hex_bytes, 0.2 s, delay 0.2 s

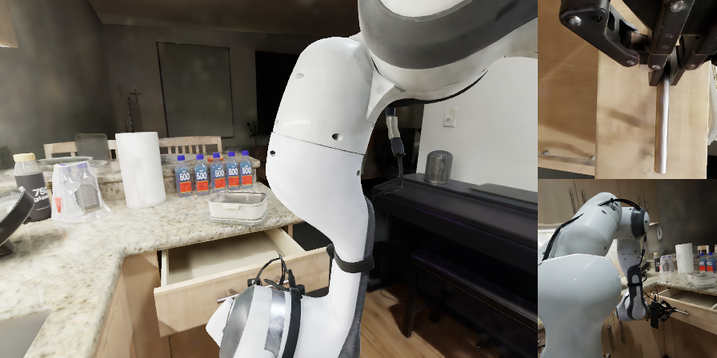R -35 416 539, -1 19 98, -11 -98 19, 13. Camera 331, -1 24 97, 100 2 0

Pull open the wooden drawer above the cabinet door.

7FB8057887F68017FE2CB
